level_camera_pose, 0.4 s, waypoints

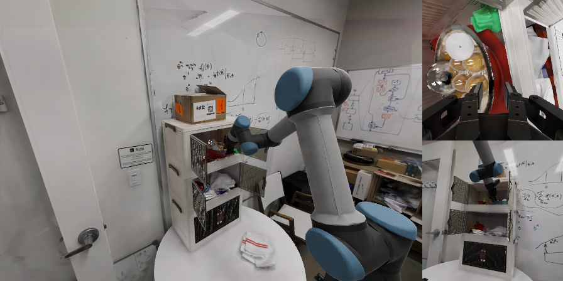R 92 383 1008, -23 76 61, 27 65 -71, 30. Camera 1016, 0 30 95, 100 1 0
R523596502477576561527565429030

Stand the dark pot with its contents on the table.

R522599506477576561527565429030
